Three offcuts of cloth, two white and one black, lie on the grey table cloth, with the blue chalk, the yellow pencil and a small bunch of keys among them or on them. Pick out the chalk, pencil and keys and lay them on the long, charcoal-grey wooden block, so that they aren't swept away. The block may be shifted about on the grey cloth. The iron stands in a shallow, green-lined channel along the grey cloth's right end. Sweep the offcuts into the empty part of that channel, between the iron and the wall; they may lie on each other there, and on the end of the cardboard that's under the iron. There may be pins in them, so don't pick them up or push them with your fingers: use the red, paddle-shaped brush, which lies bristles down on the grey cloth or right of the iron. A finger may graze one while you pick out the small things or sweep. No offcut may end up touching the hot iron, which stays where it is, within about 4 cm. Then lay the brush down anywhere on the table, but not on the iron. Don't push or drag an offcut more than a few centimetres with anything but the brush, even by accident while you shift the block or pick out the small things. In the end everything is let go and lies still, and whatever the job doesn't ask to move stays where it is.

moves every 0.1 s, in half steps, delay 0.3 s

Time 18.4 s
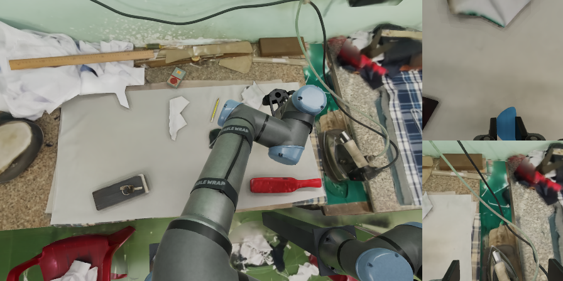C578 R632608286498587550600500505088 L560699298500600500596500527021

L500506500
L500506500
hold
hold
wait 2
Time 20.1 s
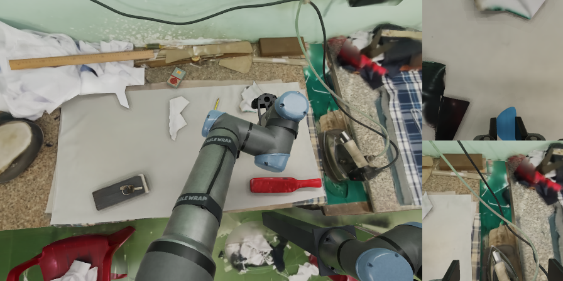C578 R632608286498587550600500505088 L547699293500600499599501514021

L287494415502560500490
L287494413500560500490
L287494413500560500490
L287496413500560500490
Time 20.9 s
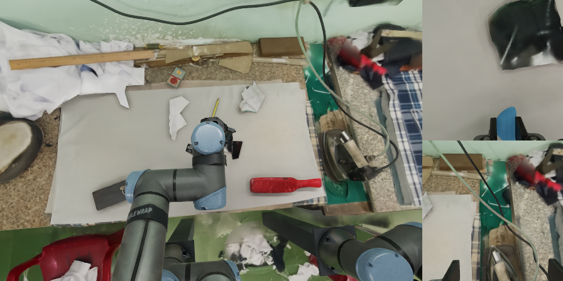C578 R632608286498587550600500505088 L496698274500600500594500465021

L289496411500560500490
L289496411500560500490
L287494411500560500490
L287494411500562500490
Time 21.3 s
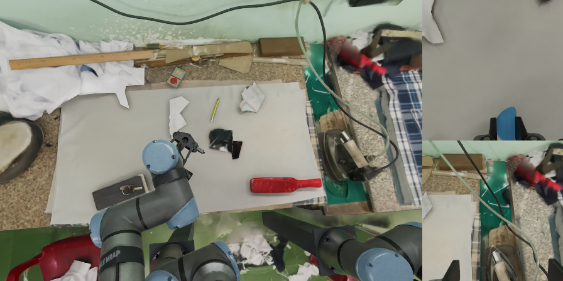C578 R632608286498587550600500505088 L470697264500600500582500442021

L287494411500562500490
L289494413500560500490
L291494413500560500490
L314506425500552500490
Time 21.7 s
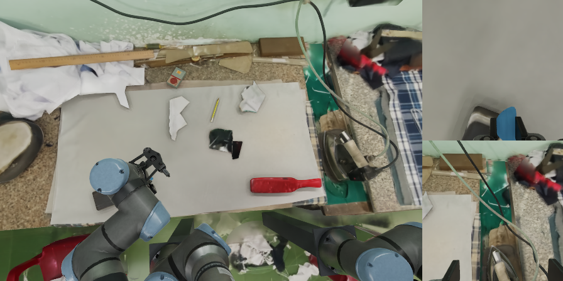C578 R632608286498587550600500505088 L444697254500600500565500424021

L337518433502546500490
L385538452502532500490
L425556469500520500490
L456556484500512500490
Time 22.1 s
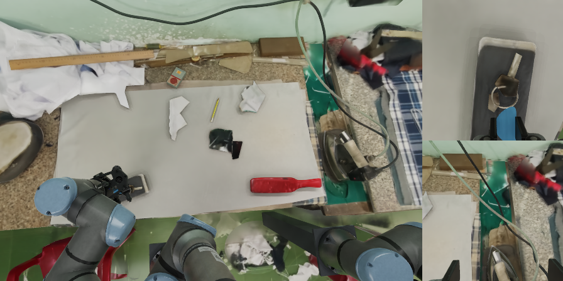C578 R632608286498587550600500505088 L420697244500600499544499410021

L479552492
L490536497
L496522498
L498512498500500502514
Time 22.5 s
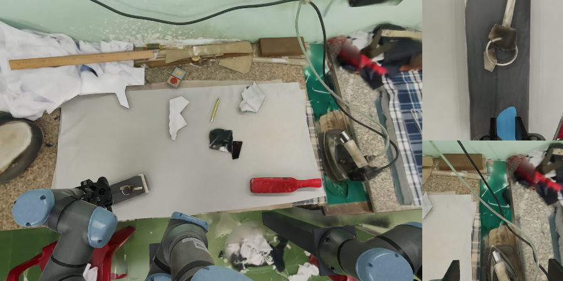C578 R632608286498587550600500505088 L409702239501600500534500406021

L498506498500500502512
L498502500500500500512
L498500500500500500512
L498500500500500500507
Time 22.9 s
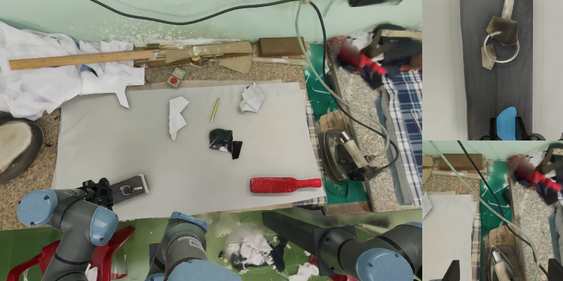C578 R632608286498587550600500505088 L408706239500600500533500406021

hold
hold
hold
L505478506
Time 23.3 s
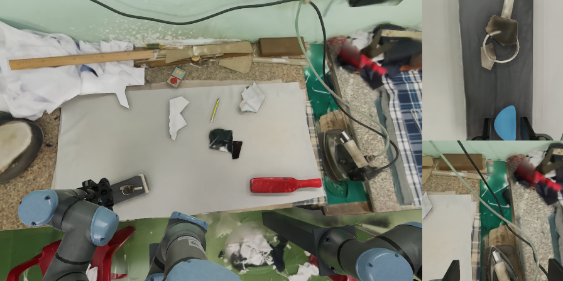C578 R632608286498587550600500505088 L408706239500600500533500406033

L513458511
L544446536500492500500
L572440560500484500500
L607454590500474500522
L633468614500466500522
L653482630500462500522
L664490639500458500522
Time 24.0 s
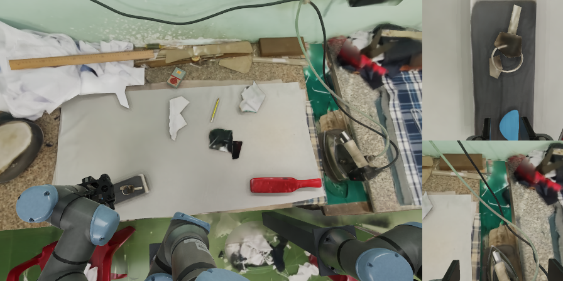C578 R632608286498587550600500505088 L412701243500600500536500407033

L670496643500456500508
L674498644500456500500
L674498646500456500500
L676498646500456500500
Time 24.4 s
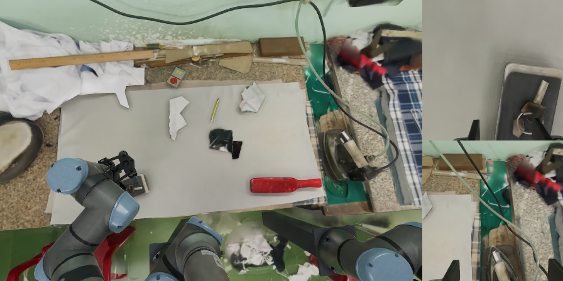C578 R632608286498587550600500505088 L429697258500600500550500413055

L676498646500456500500
L676498646500456500500
L676500646500456500500
L676500646500454500500
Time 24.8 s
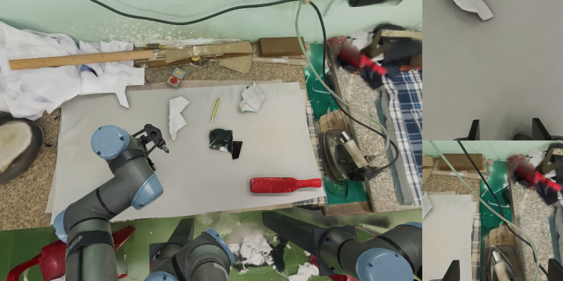C578 R632608286498587550600500505088 L449697275500600500565500424055

L676500646500454500500
L676500646500454500500
L676500644500456500500
L676500644500456500500
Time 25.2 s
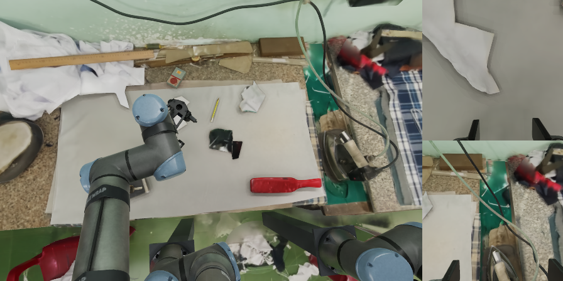C578 R632608286498587550600500505088 L469697294500600500578500437055

L665500635500460500500
L654502624500462500500
L626502601500468500500
L602502581498474500500
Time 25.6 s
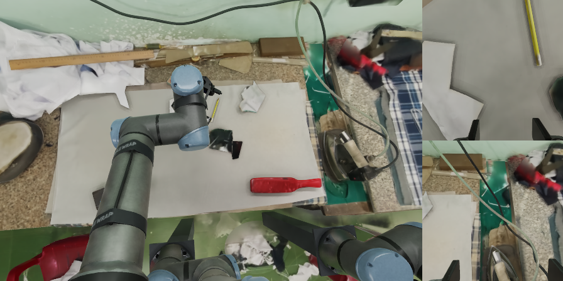C578 R632608286498587550600500505088 L490696312500600500588500453055

L569502554498482500500
L543502532498490500500
L524502516
L513502507
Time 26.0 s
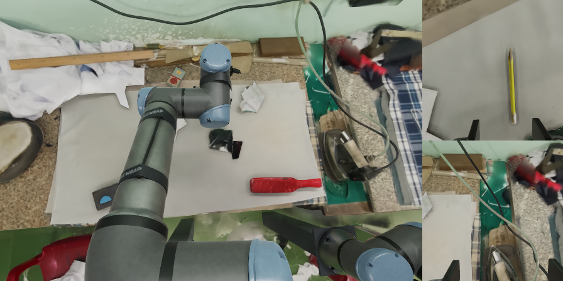C578 R632608286498587550600500505088 L506696325500600500594500466055

L506502501
L504502500
hold
hold
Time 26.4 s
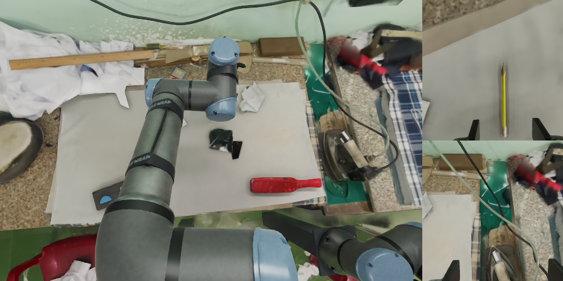C578 R632608286498587550600500505088 L510696328500600500595500469055

hold
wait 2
L500522498500500500473
L500544496500500500473
L500576496502500500473
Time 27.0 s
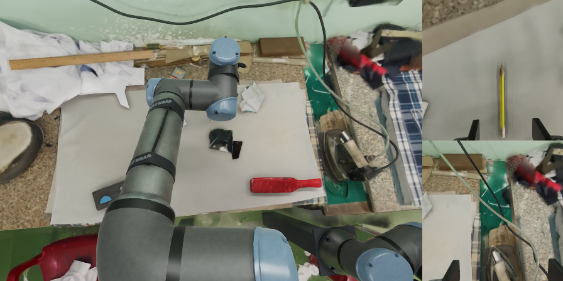C578 R632608286498587550600500505088 L510697328500600499595500469055

L499598494
L500596496500500500488
L500586496
L500566498
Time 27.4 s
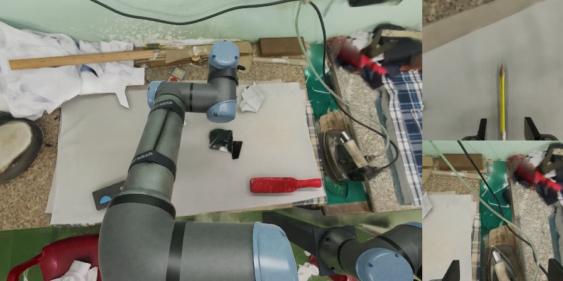C578 R632608286498587550600500505088 L510701328500600499595500469034

L500548498
L500532500
L500518500
L500510500502500500472
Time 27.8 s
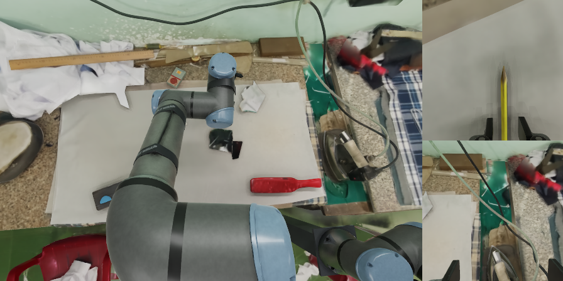C578 R632608286498587550600500505088 L510712327500600499595500469028

L500504500502500500472
L500502500500500500472
hold
L500500500500500500487
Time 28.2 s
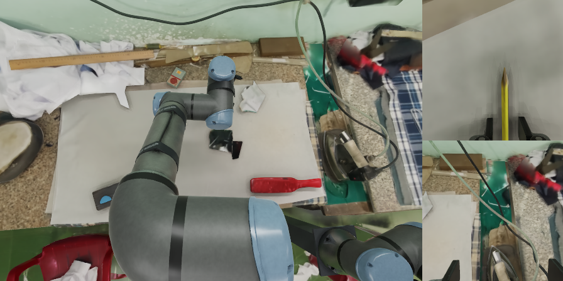C578 R632608286498587550600500505088 L510715327500600499595500469028

L500500500500500500494
L500484500500500500494
L500468500500500500494
L500442500
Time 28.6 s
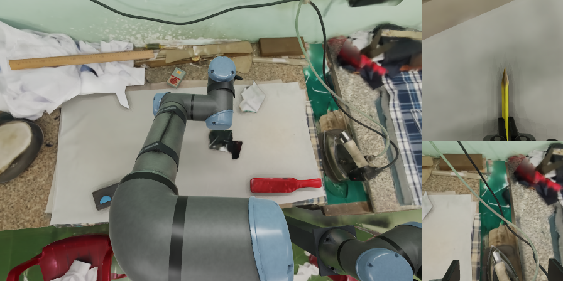C578 R632608286498587550600500505088 L510715327500600500595500469006

L500416502
L500410502
L500408502
L500430502
L500452502
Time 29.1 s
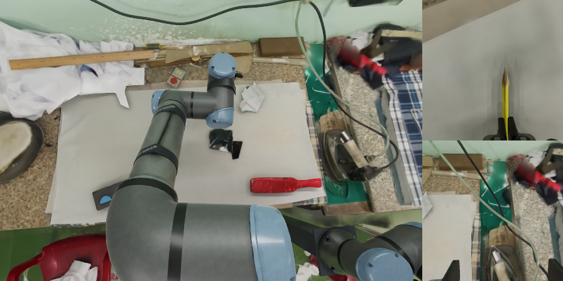C578 R632608286498587550600500505088 L510709327500600499595500469006

L500470502
L500484500
L500490500
hold
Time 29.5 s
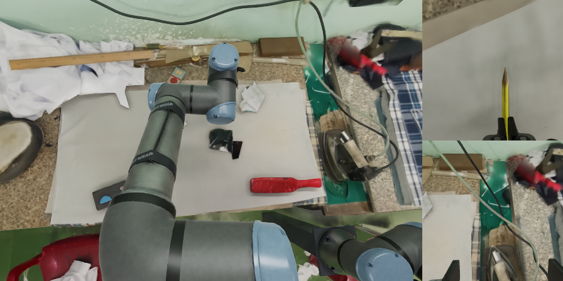C578 R632608286498587550600500505088 L510701327500600499595500469006

hold
L500504500
L500506500
L500506500
